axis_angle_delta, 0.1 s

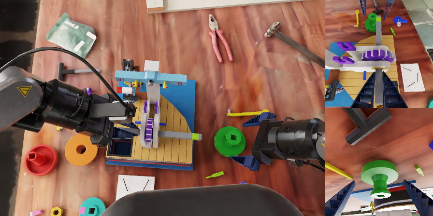R 303 -239 53, 23 44 -87, -87 49 2, 100. L 327 53 144, -11 -70 -70, -99 16 0, 14. Camera 134 -7 775, 37 -3 -93, -7 -100 0

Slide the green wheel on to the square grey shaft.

right position: 0.0 0.0 0.0; rotation: -0.47 0.88 0.02 0.1; gripper: 10.1
left position: 0.0 0.0 0.0; rotation: 0.61 0.38 0.70 0.1; gripper: 0.0
